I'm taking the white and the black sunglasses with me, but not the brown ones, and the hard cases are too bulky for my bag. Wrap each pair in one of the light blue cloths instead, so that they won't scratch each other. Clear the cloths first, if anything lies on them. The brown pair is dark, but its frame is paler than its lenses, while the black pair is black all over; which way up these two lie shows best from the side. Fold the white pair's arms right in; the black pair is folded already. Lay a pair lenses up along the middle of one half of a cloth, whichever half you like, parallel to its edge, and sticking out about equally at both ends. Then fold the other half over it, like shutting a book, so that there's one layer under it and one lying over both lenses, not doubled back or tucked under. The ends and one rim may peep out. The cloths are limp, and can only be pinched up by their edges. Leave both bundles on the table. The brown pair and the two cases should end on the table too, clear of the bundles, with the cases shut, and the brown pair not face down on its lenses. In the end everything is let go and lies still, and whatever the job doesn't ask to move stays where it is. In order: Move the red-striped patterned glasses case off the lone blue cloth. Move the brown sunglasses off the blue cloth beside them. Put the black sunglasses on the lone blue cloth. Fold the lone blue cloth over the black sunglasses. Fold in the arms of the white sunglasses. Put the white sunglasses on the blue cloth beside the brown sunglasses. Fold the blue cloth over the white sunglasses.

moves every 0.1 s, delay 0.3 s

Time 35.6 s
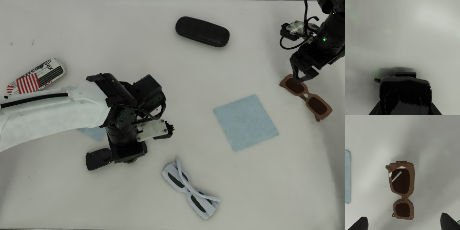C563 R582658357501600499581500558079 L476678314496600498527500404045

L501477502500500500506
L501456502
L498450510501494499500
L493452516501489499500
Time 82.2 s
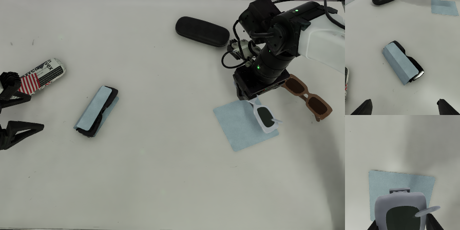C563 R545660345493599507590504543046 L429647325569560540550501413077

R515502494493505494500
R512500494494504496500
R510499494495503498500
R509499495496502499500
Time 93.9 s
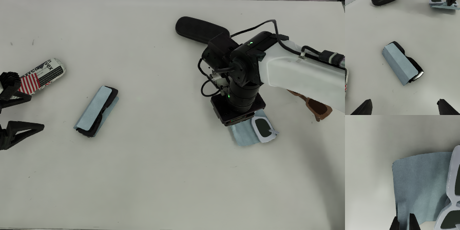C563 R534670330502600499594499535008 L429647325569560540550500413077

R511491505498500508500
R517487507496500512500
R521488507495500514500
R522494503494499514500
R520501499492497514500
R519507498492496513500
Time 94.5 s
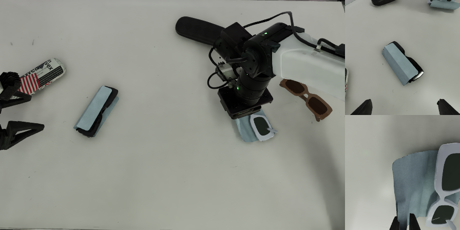C563 R539664334492600499594507533008 L429647325569560540550500413077

R519509499492496513500
R519512499493497512500
R518514499494497511500
R514517498495497509500
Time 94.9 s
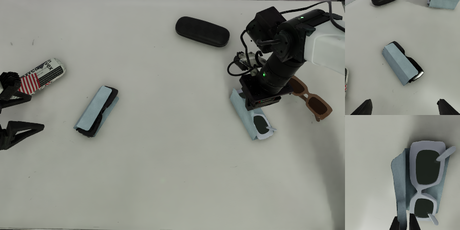C563 R547662337481598494592520532008 L429647325569560540550500413077

R510519498495497507500
R507520497496497506500
R503520496496497504500
R503523495496498503500
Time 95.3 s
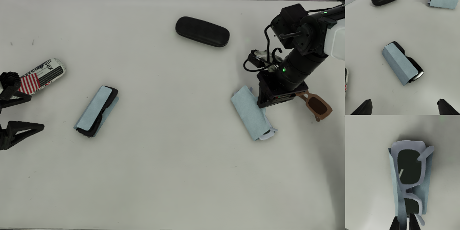C563 R554663339473596491590528532008 L429647325569560540550500413077

R502524495495499502500
R503526495495499502500
R504527496495500502500
R505529495495500501500
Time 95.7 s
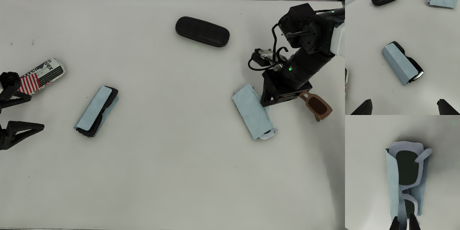C563 R555664340471595491589530534008 L429647325569560540550500413077

R504529495494500501500
R502527494494499501500
R500525493494499501500
R500523493494500501500
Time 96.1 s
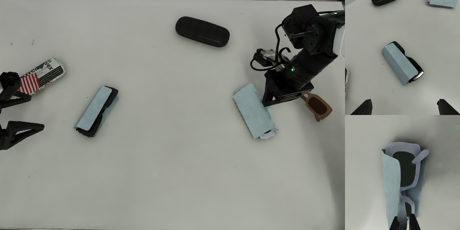C563 R556665340470595492589531534008 L429647325569560540550500413077

R499522492494500501500
R499522492494500501500
R500520493494500500500
R500513495496500500500
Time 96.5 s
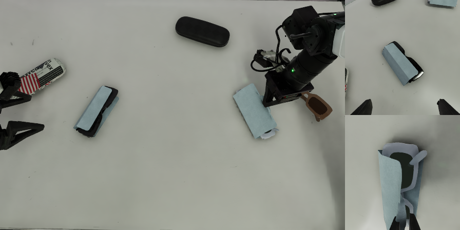C563 R557666341470595492588531535008 L429647325569560540550500413077

R500504498
hold
R500497500
R500496501
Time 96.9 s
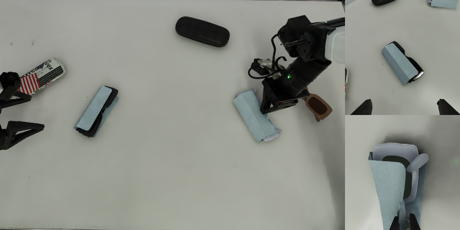C563 R557672339470594487588533533008 L429647325569560540550500413077

R500496501
R500497501
R500497501
R500497501
R500497501
R500497501
R500497501501500500516
R500497501501500500516
R500497501501500500513
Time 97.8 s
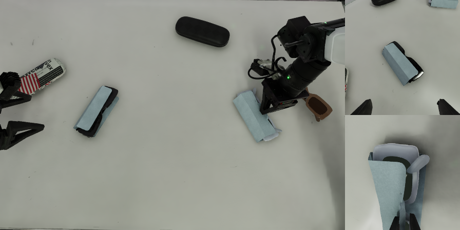C563 R556672339469594487588533533008 L429647325569560540550500413077

R500497501
R500497501
R500497501
R500497501
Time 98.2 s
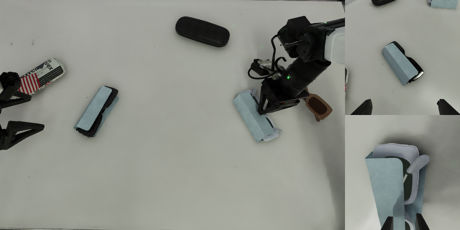C563 R556672339469594487588533533023 L429647325569560540550500413077

hold
R501486500
R501473500
R508466497504497498510
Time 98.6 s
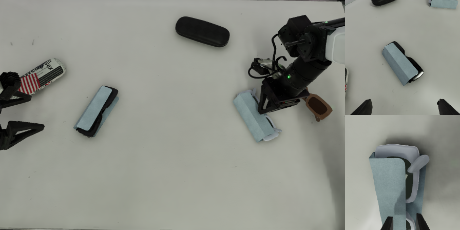C563 R556671339469594488588533533023 L429647325569560540550500413077

R515465496509494496510
R526474489513490493522
R534486484515488491516
R528500487510490491511
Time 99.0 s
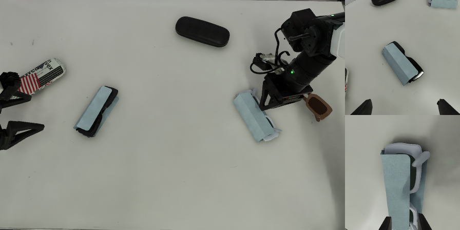C563 R557663339469595491588532536033 L429647325569560540550500413077

R526504493512490491517
R522504500513489492516
R523505497513489492510
R518501501511492494500
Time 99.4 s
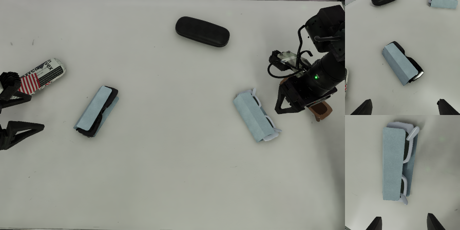C563 R565657334475597501585522547054 L429647325569560540550500413077

R515501504511493495516
R513503503509494495516
R513506501507495495510
R512504501507495495500
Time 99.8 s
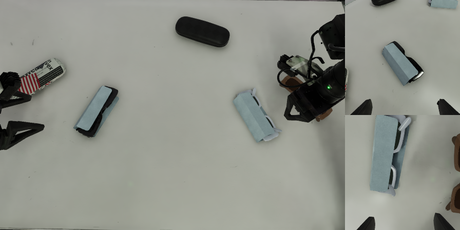C563 R571656331479597509582512556069 L429647325569560540550500413077

R511503502507495496500
R511503502507495496500
R511504502506496496500
R509504503505497496500
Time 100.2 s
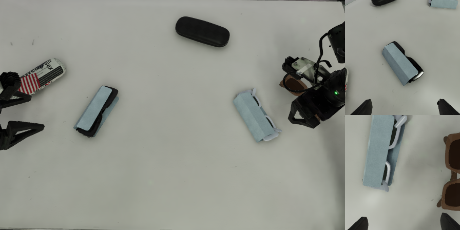C563 R574656330481597514579506561079 L429647325569560540550500413077

R506505503503498497500
R504506504502499497500
R503507504
R503507503
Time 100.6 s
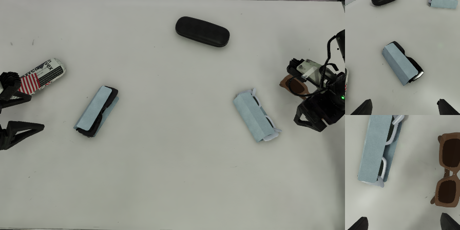C563 R576655329482597519577502563079 L429647325569560540550500413077

R502507503
R502506502
R501505502
R500504501
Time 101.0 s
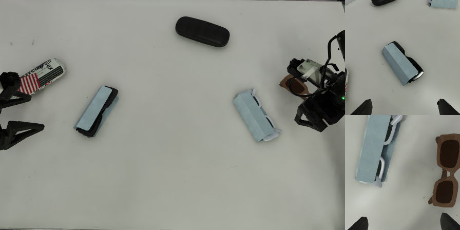C563 R577656330483597520577500564079 L429647325569560540550500413077

R500504500
R500504499
R500504499
R499503499
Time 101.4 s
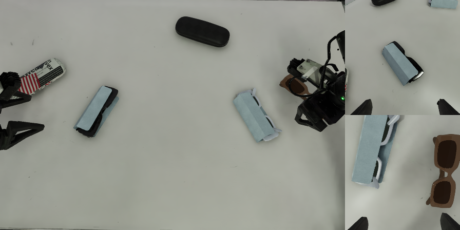C563 R577656330484596521577499564079 L429647325569560540550500413077

R499503499
hold
hold
hold
hold
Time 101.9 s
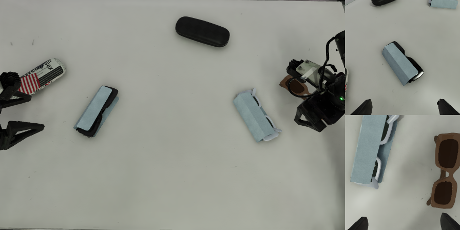C563 R577657330485597520577499564079 L429647325569560540550500413077

hold
hold
hold
hold
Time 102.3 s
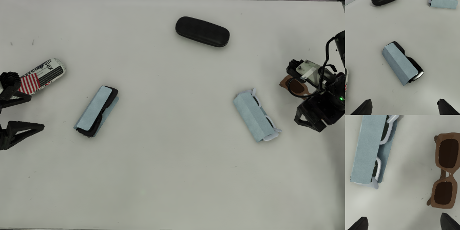C563 R577657330485597520577499564079 L429647325569560540550500413077

hold
hold
hold
hold
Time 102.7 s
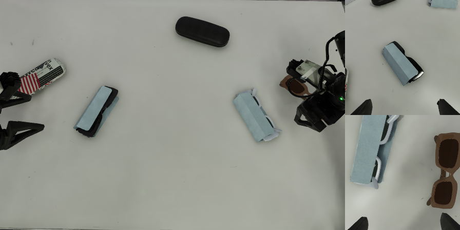C563 R577657330485597520577499564079 L429647325569560540550500413077

hold
hold
hold
hold
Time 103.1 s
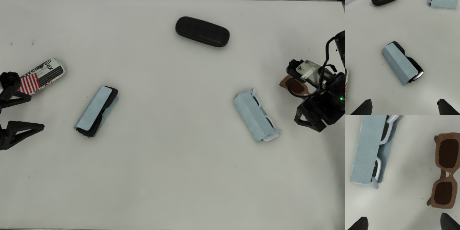C563 R577657330485597520577499564079 L429647325569560540550500413077

done
